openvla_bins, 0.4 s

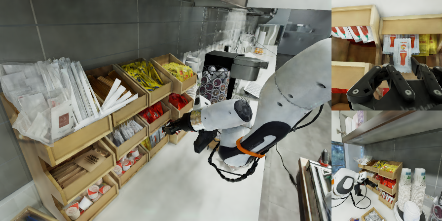R 9 70 783, -63 21 75, -65 37 -66, 40. Camera 557, 5 -88 -47

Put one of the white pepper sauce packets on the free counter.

147 125 111 107 143 98 0
